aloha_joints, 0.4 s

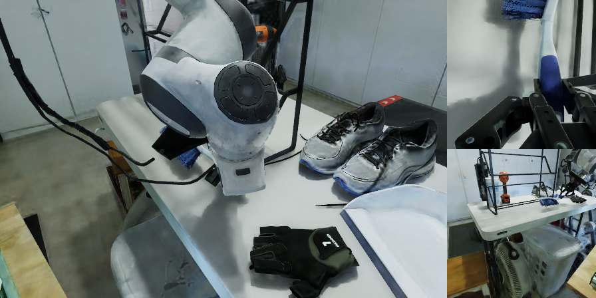R joints -22 11 -15 -127 58 122 2, 513 -205 66, 42 53 -74, 86 4 51, 27. Camera 150 -590 437, 57 63 -53, 73 -68 -3
[-0.385, 0.199, -0.263, -2.213, 1.006, 2.129, 0.039, 0.30]

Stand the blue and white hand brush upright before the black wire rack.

[-0.425, 0.029, -0.264, -2.452, 1.344, 2.170, -0.519, 0.00]
